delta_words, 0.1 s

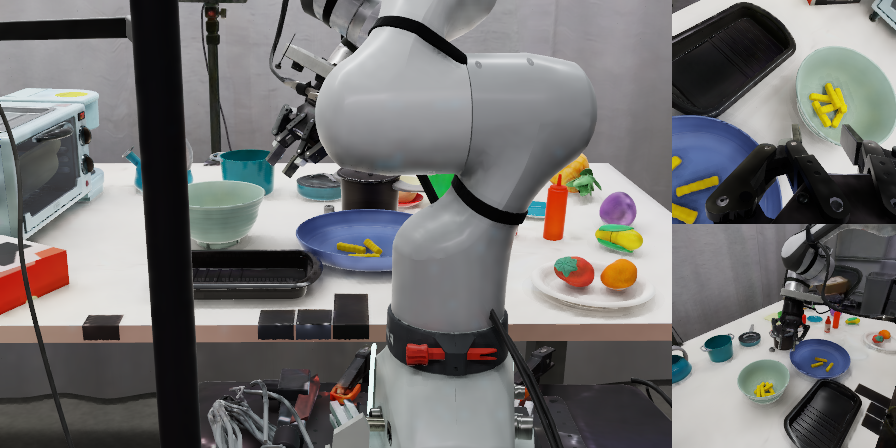R -94 338 1365, -61 75 -27, -63 -24 74, 44. Camera 480, 0 31 95, 100 0 0

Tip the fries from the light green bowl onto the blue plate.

R left 36 up 3 near 42 tipnear 1 ccw 6 tipleft 7 open 1
